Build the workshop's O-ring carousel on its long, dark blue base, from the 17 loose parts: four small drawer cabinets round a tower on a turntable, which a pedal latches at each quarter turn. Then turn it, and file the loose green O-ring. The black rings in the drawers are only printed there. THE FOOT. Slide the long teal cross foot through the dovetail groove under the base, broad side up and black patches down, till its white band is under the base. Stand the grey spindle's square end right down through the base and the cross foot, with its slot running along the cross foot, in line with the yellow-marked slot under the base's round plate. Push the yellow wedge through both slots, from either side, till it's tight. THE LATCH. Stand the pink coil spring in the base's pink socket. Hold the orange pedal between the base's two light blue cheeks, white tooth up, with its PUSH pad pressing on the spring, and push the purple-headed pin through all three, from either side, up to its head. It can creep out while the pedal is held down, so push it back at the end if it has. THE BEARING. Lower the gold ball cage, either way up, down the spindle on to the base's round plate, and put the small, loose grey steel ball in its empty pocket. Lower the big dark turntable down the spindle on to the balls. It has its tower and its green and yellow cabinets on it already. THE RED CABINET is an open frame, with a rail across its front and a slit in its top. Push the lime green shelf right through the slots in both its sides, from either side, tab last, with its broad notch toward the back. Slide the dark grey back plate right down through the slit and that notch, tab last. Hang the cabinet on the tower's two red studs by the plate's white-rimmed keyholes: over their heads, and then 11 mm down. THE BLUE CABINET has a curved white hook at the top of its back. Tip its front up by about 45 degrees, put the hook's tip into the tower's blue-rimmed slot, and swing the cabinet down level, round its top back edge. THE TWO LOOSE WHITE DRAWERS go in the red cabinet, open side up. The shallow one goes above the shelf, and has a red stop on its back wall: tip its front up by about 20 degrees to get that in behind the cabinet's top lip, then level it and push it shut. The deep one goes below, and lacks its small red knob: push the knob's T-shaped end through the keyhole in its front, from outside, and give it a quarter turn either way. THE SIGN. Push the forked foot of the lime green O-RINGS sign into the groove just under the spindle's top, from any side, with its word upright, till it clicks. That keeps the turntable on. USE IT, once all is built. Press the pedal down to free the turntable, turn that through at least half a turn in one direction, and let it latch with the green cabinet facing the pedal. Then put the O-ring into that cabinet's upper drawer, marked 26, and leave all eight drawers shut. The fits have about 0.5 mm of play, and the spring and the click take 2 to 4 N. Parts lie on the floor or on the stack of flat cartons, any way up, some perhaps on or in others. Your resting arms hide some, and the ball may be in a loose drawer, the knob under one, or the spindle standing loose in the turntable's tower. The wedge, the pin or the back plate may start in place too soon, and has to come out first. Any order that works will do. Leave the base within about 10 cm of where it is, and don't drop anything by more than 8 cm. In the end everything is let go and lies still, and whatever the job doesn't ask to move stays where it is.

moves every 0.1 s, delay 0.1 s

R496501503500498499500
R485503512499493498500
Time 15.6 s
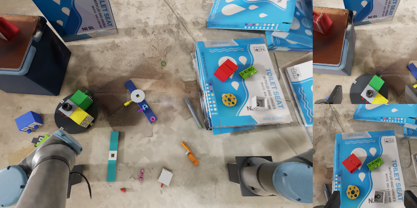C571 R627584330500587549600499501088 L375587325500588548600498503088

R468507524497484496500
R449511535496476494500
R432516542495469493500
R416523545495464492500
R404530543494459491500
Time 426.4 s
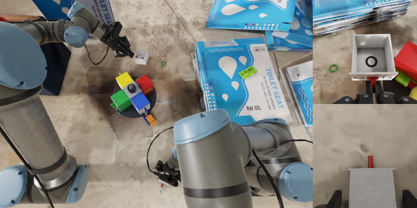C571 R515733227481589458409500542084 L471681382568571482474500403008

R500503498
R500503499
R500503499
R499502499
hold
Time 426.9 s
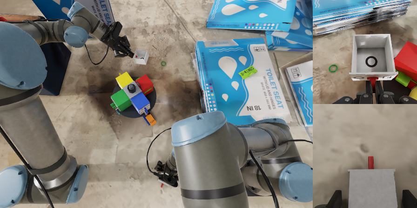C571 R515734227481589458409500542084 L471681382568571482474500403008

hold
hold
hold
R500500500500500500460
R500500500500500500460
R500500500500500500460
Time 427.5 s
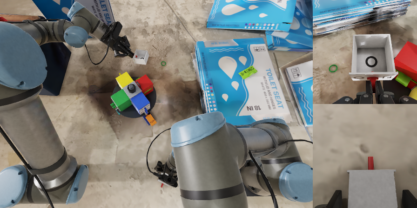C571 R515734227481589458409500542076 L471681382568571482474500403008

R500500500500500500460
R500500500500500500460
R500500500500500500460
R500500500500500500460 L499477500503507501492
L499454500506515502492
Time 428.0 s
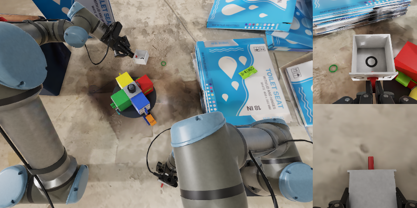C571 R515734227481589458409500542060 L471680382568571481473500404008

L500436500508520504492
L501437499508520504492
L501437499508520504492
L500437500508521503492
L501437499508521504492
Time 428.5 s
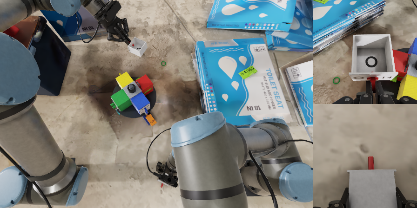C571 R515734227481589458409500542060 L471650382555578470443509418008

L500437499508520504492
L501437499509520504492
L500437500509520504492
L500437499508521504492
L500438499508520504492
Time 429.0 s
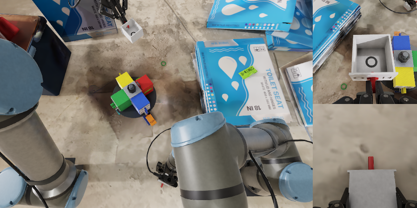C571 R515734227481589458409500542060 L470624382541585466422514439008

L501463500505513502492
L501486500502505501492
L501503500
hold
hold
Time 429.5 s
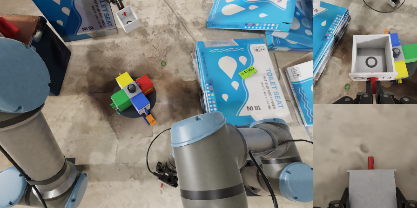C571 R515734227481589458409500542060 L470611382534588466414515452008

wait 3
L503506501500503500492
L511523503502510501492
L523547506505520502492
L536571507507530504492
L546591505507537504492
L553604501507543505492
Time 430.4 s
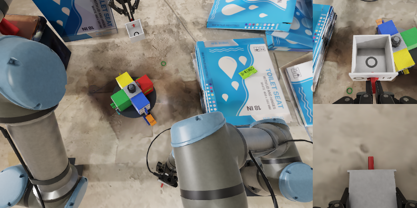C571 R515734227481589458409500542060 L480630384521591463403514478008

L557611495507546505492
L558614488506548505492
L556611483505546505492
L549603479503543505492
L541588477502537505492
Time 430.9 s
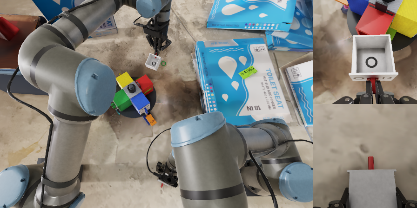C571 R515734227481589458409500542060 L505680380488594469413505549008

L531567480501529504492
L519541487501518502492
L508518494500508501492
L501504498
L500501499
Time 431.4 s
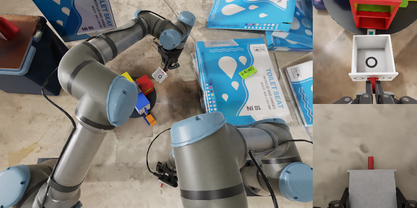C571 R515734227481589458409500542060 L516703373475594477435501576008

hold
hold
L498502499
L496503497
L495504497
L495501498
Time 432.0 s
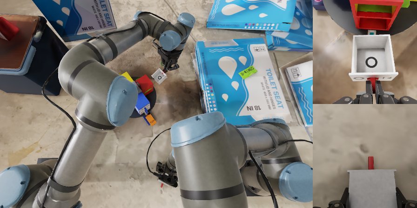C571 R515734227481589458409500542060 L515704372474594477435501576008

L496501499
L496500499
L496500499
L496500499
L496500500
